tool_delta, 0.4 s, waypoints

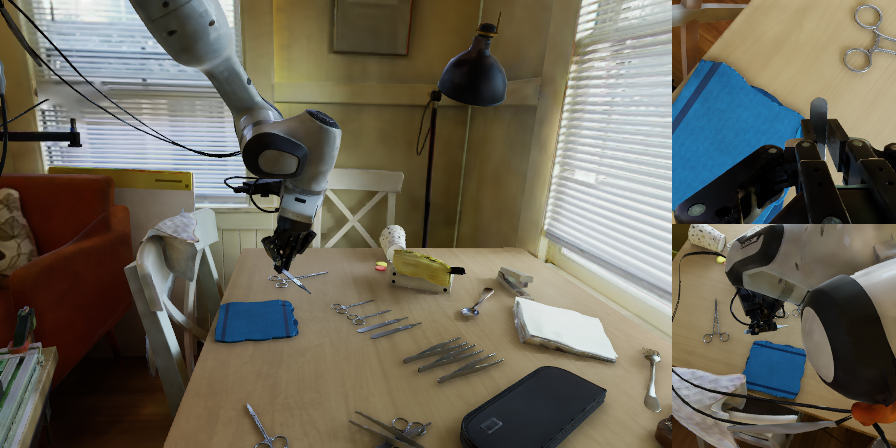R -108 340 861, -25 93 26, 71 0 71, 12. Camera 432, 1 27 96, 100 -3 0

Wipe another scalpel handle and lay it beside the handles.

R442513489512495470488
